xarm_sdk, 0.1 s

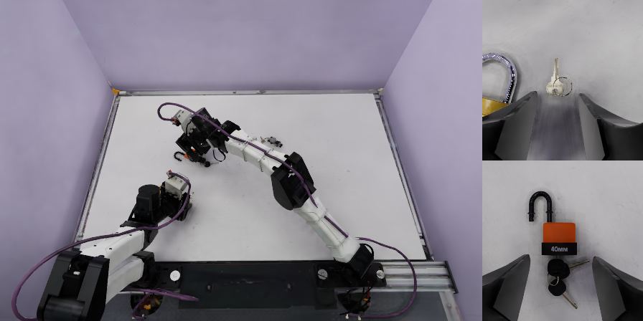R 429 186 66, 36 61 -70, 86 -51 -1, 68. L 241 213 28, 71 -44 -55, -52 -85 1, 43. Camera -156 7 953, 51 1 -86, 0 -100 -2
right.set_servo_cartesian([428.6, 186.5, 66.2, -179.4, -45.4, 58.8])
right.set_gripper_position(658)
left.set_servo_cartesian([241.3, 213.2, 27.8, 179.1, -56.3, -30.7])
left.set_gripper_position(414)

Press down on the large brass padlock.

right.set_gripper_position(668)
left.set_servo_cartesian([250.0, 208.9, 23.7, 179.6, -57.5, -31.3])
left.set_gripper_position(413)
